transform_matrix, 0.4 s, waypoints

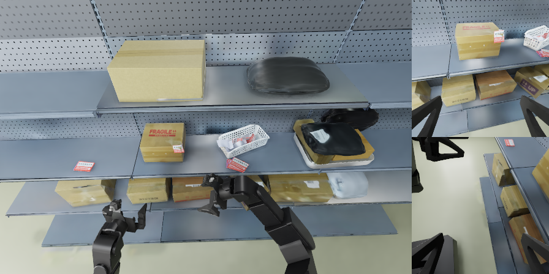R 590 19 184, 17 80 -57, 98 -21 0, 99. L 592 283 174, 92 -24 -32, -25 -97 0, 99. Base. Camera 211 30 925, 68 -5 -73, -9 -100 -2
right matrix: 0.114 0.978 0.172 0.590 0.561 -0.206 0.802 0.019 0.820 0.005 -0.572 0.184; gripper: 0.099
left matrix: 0.308 -0.249 0.918 0.592 -0.076 -0.968 -0.238 0.283 0.948 0.003 -0.318 0.174; gripper: 0.099
base: 0.000 0.000 0.000

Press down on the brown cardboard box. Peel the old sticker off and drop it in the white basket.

right matrix: 0.114 0.978 0.173 0.591 0.559 -0.207 0.803 0.019 0.821 0.005 -0.571 0.184
left matrix: 0.310 -0.249 0.918 0.592 -0.076 -0.968 -0.237 0.283 0.948 0.004 -0.319 0.174
base: 0.019 -0.004 0.004
